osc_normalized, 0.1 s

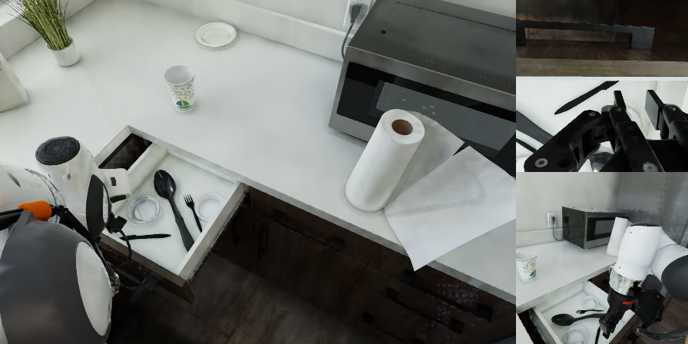R 295 410 4, 2 15 -99, -13 98 15, 27. Camera 149 -121 799, 50 31 -81, 53 -85 0

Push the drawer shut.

[-0.133, -0.010, -0.044, -0.050, -0.020, -0.013, 0.38]
